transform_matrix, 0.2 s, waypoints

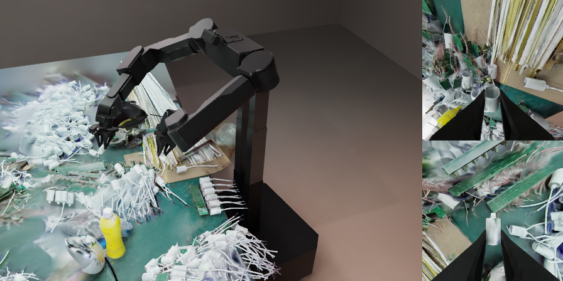R 630 -225 86, 32 22 -92, 61 -79 2, 24. L 439 -16 108, 41 10 -91, -91 9 -40, 25. Base. Camera 994 1413 1217, -40 -72 -56, -87 49 0
right matrix: 0.725 0.612 0.317 0.630 0.572 -0.791 0.218 -0.225 0.384 0.023 -0.923 0.086; gripper: 0.024
left matrix: -0.038 -0.910 0.412 0.439 -0.991 0.086 0.100 -0.016 -0.126 -0.405 -0.906 0.108; gripper: 0.025
base: 0.000 0.000 0.000

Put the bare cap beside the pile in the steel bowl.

right matrix: 0.807 0.514 0.292 0.624 0.477 -0.858 0.191 -0.241 0.349 -0.014 -0.937 0.090; gripper: 0.018
left matrix: -0.029 -0.917 0.399 0.434 -0.990 0.082 0.114 -0.026 -0.137 -0.392 -0.910 0.109; gripper: 0.021
